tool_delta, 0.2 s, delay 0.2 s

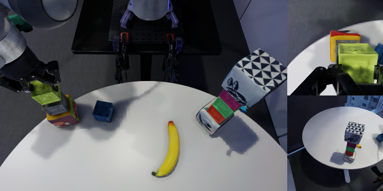R -269 443 243, 0 100 2, 96 -1 28, 49. Camera 615, 0 89 45, 100 0 0

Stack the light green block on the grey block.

R490494508501498500460
